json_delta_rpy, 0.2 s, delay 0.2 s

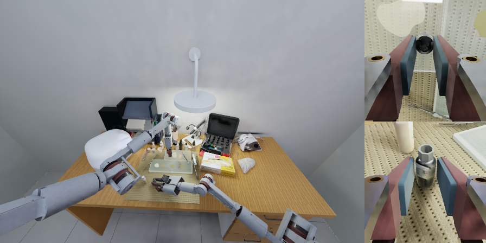R 508 161 30, 41 76 -50, 88 -47 1, 22. L 697 87 53, 0 0 -100, -100 1 0, 16. Base. Camera 110 0 734, 82 0 -57, -1 -100 -1

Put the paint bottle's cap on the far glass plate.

{"right": {"grip": 0.46}, "left": {"position": {"x": -1.6, "y": -2.4, "z": -6.6}, "rotation": {"roll": -0.1, "pitch": 0.2, "yaw": -0.4}, "grip": 0.13}}
